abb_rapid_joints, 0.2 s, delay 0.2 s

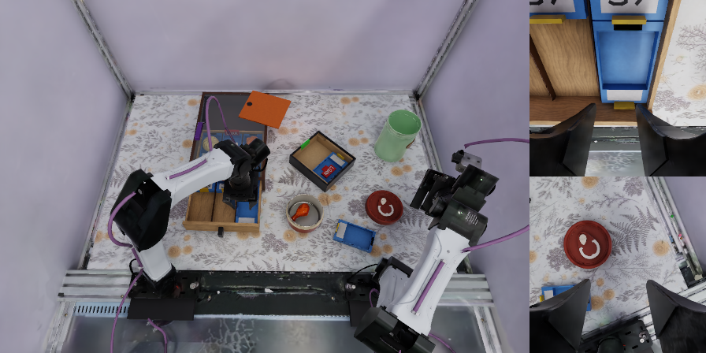R joints -36 44 53 -56 -7 -8, 175 -409 216, 63 -29 -72, -42 -91 0, 64. L joints -43 102 75 -59 -3 -40, 226 90 92, 12 0 -99, -3 -100 -1, 45. Camera -174 -3 966, 49 3 -87, 1 -100 -2
T_ROB_R: MoveAbsJ [-35.9,43.7,53.1,-56.0,-7.5,-7.7], vmax, fine, tool0;
T_ROB_R: g_MoveTo 63.7;
T_ROB_L: MoveAbsJ [-42.5,101.5,75.2,-59.0,-3.5,-40.5], vmax, fine, tool0;
T_ROB_L: g_MoveTo 45.3;

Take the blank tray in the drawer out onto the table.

T_ROB_R: g_MoveTo 64.2;
T_ROB_L: MoveAbsJ [-44.4,104.5,77.7,-65.3,2.3,-43.0], vmax, fine, tool0;
T_ROB_L: g_MoveTo 46.1;
